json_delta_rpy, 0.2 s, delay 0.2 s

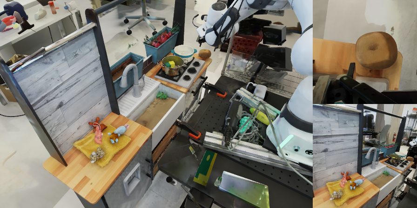R 562 -563 195, 19 -36 -91, -97 -22 -11, 90. Camera 103 625 926, 41 -57 -71, -81 -59 0

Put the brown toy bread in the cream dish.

{"arm": {"position": {"x": 0.6, "y": -1.9, "z": -9.5}, "rotation": {"roll": 0.0, "pitch": 0.0, "yaw": 0.1}}}
